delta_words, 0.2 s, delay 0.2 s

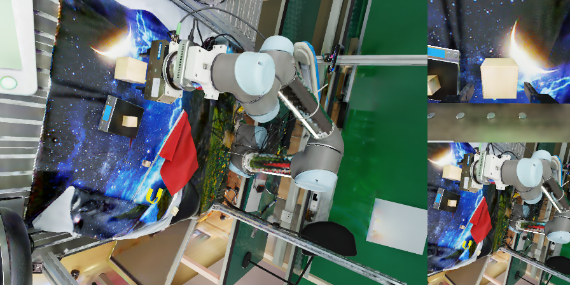R 411 571 -18, 0 100 0, 27 0 96, 77. Camera 650, 75 58 -31, 61 -79 0

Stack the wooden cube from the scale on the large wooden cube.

R left 2 up 21 near 13 ccw 1 open 1
